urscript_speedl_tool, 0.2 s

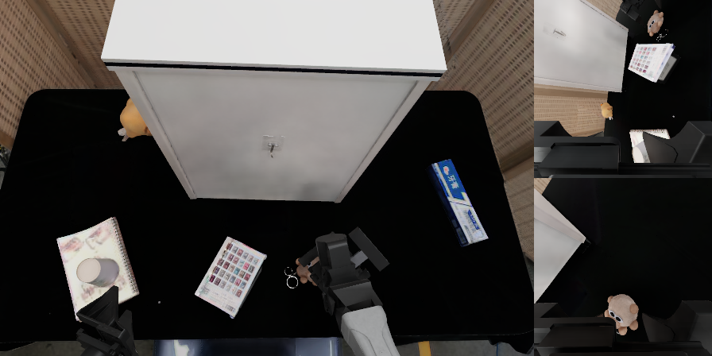R 142 843 95, 13 90 42, 66 23 -71, 74. L -262 701 17, 40 46 79, 9 84 -54, 74. Camera 906, 2 93 36, 100 -3 0

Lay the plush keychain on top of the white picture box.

speedl(in_tool([-0.015, 0.000, 0.036, 0.01, 0.01, 0.00]), a=5) # right
rq_move(0) # right
speedl(in_tool([0.000, 0.000, 0.000, 0.00, 0.00, 0.00]), a=5) # left
rq_move(1) # left
